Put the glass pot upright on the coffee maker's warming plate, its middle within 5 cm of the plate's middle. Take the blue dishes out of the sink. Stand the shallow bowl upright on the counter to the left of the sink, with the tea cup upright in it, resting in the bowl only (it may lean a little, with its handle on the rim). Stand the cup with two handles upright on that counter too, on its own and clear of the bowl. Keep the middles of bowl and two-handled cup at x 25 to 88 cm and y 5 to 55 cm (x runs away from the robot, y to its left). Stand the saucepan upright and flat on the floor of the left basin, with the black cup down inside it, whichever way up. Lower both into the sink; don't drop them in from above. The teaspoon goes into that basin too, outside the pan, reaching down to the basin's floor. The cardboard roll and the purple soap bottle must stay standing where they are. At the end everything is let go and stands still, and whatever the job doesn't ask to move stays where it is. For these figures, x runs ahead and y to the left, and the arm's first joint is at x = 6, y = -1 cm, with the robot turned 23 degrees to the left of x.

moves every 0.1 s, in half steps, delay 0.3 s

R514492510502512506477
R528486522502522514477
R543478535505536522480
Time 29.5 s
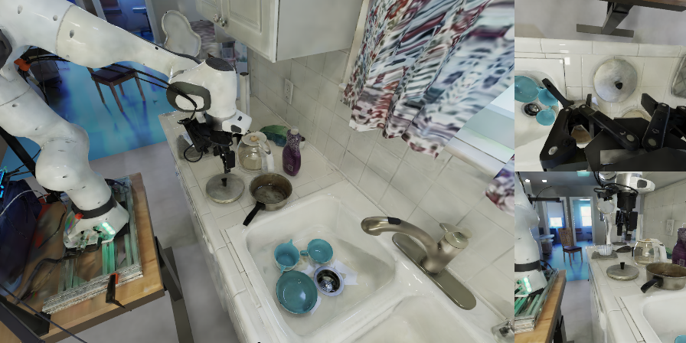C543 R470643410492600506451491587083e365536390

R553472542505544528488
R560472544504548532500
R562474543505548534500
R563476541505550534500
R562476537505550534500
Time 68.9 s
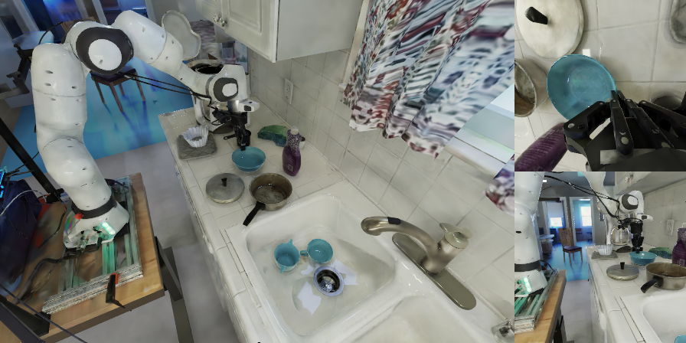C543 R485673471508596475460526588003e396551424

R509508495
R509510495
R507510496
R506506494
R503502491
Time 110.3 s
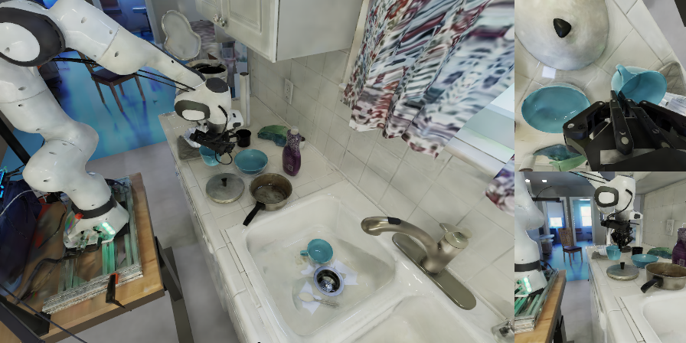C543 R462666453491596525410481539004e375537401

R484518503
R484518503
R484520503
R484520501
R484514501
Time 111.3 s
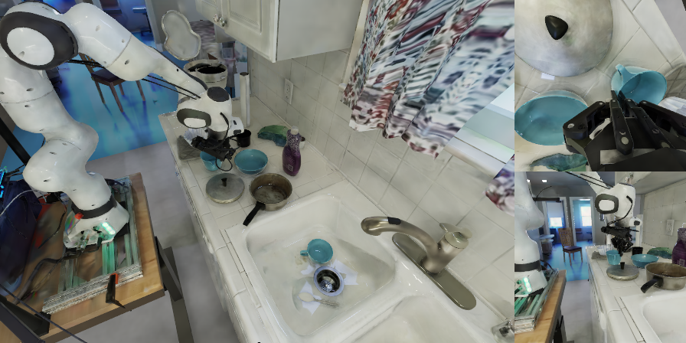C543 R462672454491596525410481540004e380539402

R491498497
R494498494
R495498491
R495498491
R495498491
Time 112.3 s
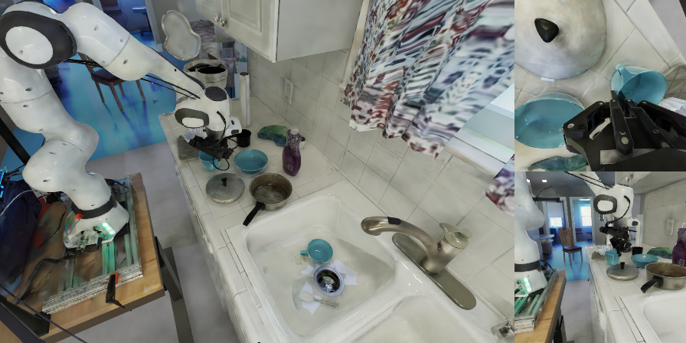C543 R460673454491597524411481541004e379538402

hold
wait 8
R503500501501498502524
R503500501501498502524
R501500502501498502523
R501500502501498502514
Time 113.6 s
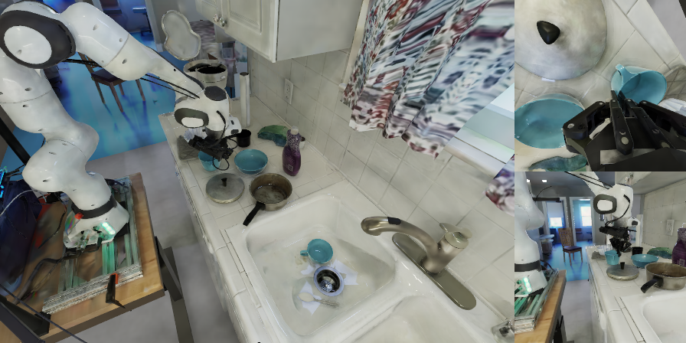C543 R460673454491597524411482541005e378538402

R498502501501498502506
hold
hold
hold
hold
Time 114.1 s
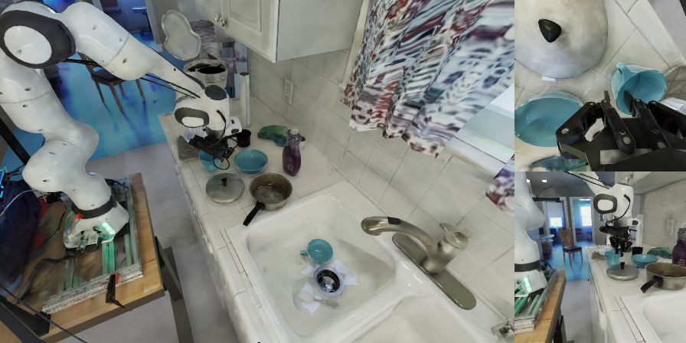C543 R460672454491597524411482541028e378538402

hold
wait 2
R510470486
R518436471
R540412441497500497527
R556396413492502494527
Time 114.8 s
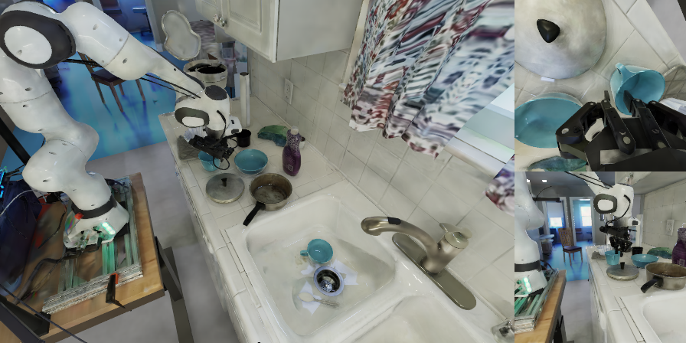C543 R460672454490597524411481540028e377538401

R557408404490504495525
R551426410492504494516
R546444420492502496508
R531462446494500496500
R531468446492500496500
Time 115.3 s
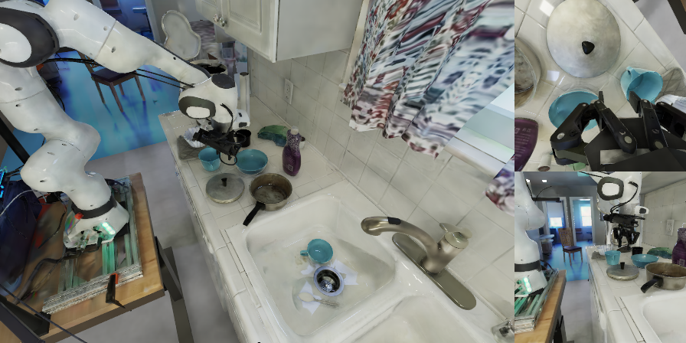C543 R470657440491598520411483543054e374537399

R534470443492500496500
R541468432492502496500
R535474445495502497500
R538480442495502497500
R541488439495502497500
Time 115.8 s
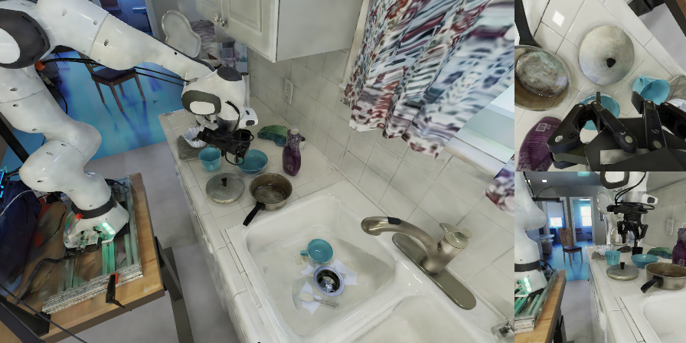C543 R477651427494599515411488544055e374537398

R547490430493500498500
R539494445
R541498443495500497500
R542504440495500497500
R547506430492500496500
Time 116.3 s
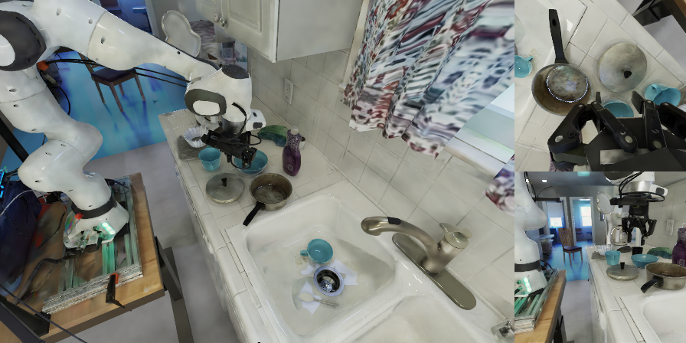C543 R484648414496599510412492547055e376537396

R539506445
R544514446495500497500
R545524444495500497500
R551530437494500496500
R545528450496500495500
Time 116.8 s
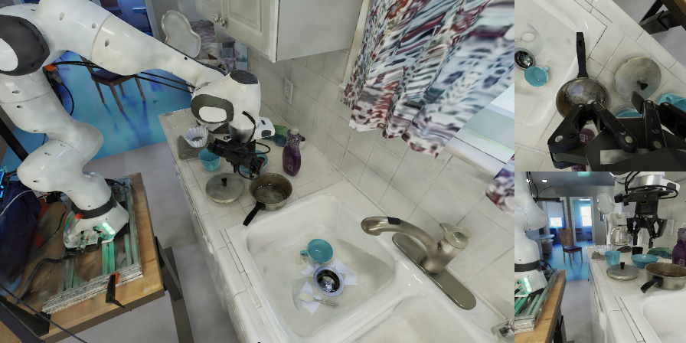C543 R490649401497600505413495548055e381539393

R542536461498500494500
R538540473498500492500
R536542480498498492500
R531540484498498492500
R527534487498498492500
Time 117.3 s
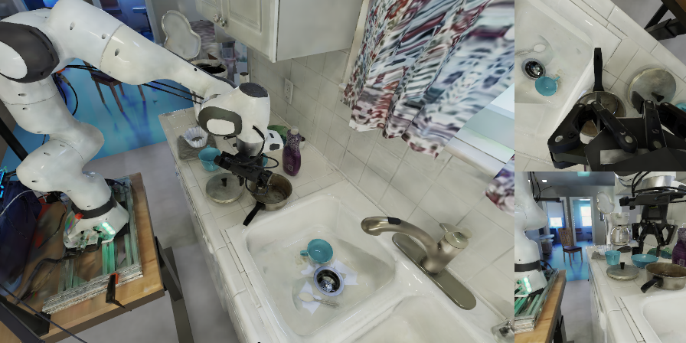C543 R496654391496600502413496550055e388541391

R523520495498498494500
R520518498500500494500
R520516502500500494500
R518518503499500492500
R516520503499500492500
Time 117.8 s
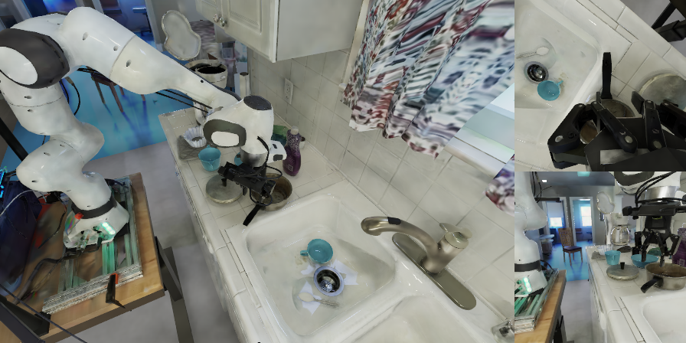C543 R498660387497600501413497550055e392542389

R516522503499500492500
R512520505498500494500
R509516503498500494500
R510510505500500494500
R511504507500502494500
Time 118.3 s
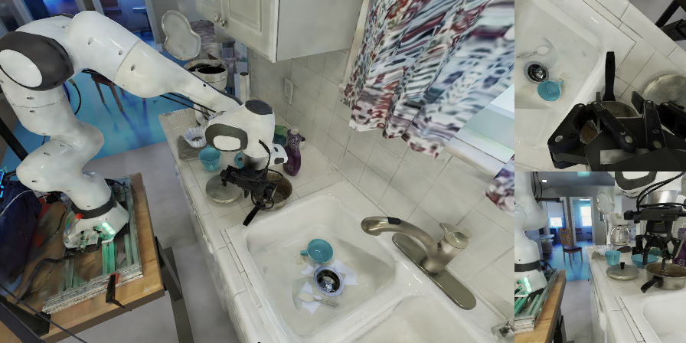C543 R499663387497600500413497549055e394543389

R511502507499502492500
R511502507499502492500
R511502507500502494500
R504504507
R500504506
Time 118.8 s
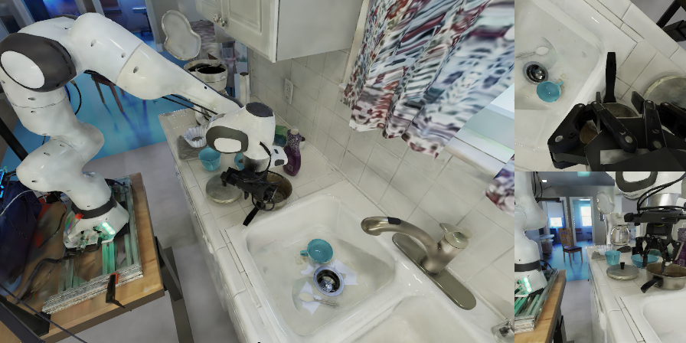C543 R500664387498600500413498549055e394544389

R499504504
R497502505
R499498503
hold
hold
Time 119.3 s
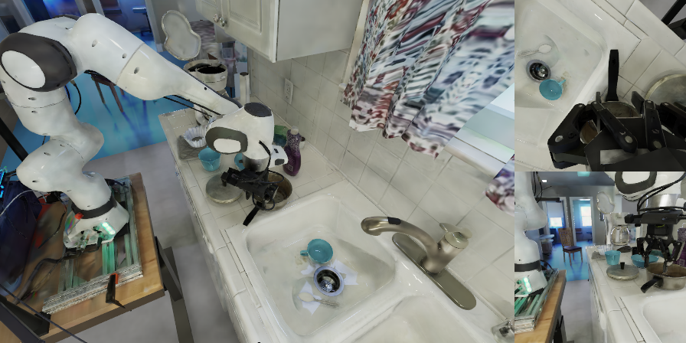C543 R500665388500600500413500549055e394544389

hold
hold
hold
hold
hold
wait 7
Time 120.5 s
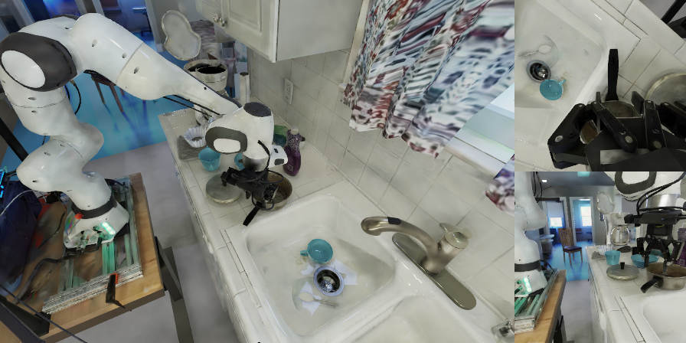C543 R500664388500600500413500550055e395544389

hold
R501524502
R501540504
R503550503500502500500
R508556504
R509556501
R511550501
R510544499
R510538499
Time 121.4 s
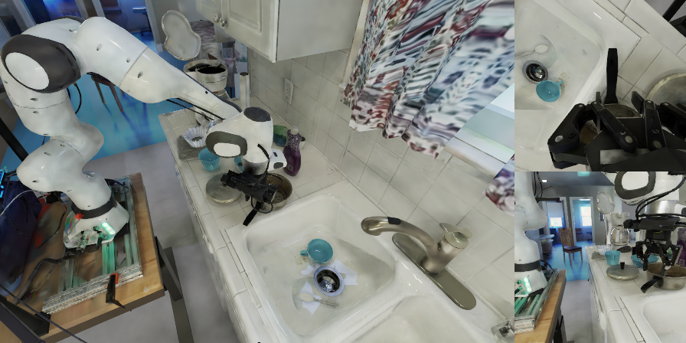C543 R500670388499600501414499550055e396545389

R510528497
R508528498
R508528498
R508532498
R507530496
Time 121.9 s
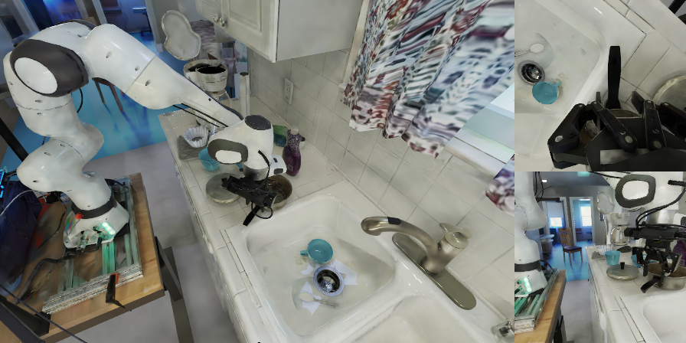C543 R500674389499600501414499551055e399546388

R507524496
R507520496
R507516496497500497460
R507514496497500497460
R507514496497500499460
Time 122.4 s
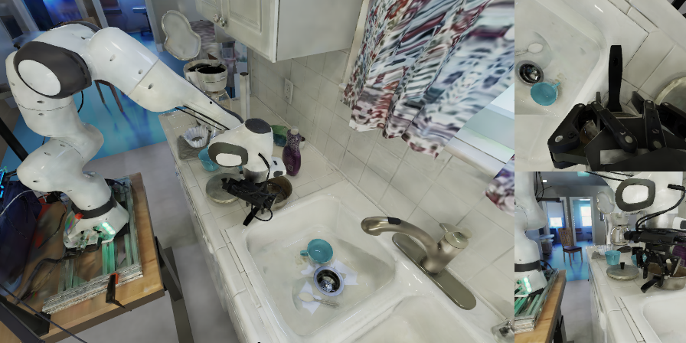C543 R500676389499600501414498551055e400547388

R505514496497500499460
R505510496497500499465
R504506499497500499474
R502504499498500501478
R502504499498500501478
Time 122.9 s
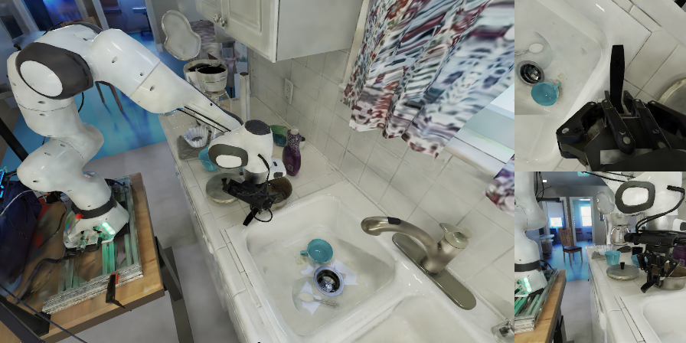C543 R501678388500600501414500551023e401547388

R502504499500500500478
hold
hold
hold
hold
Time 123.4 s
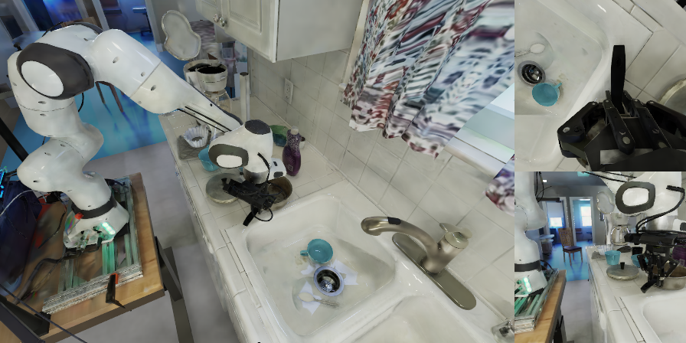C543 R501678388500600500414500551023e401547388

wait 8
R503476495
R504450492
R521420460500492500490
R534392430501482502490
R539396412501476502490
R539410406501472504490
R537434411503472503490
R527454439504476505490
R532474442504476505490
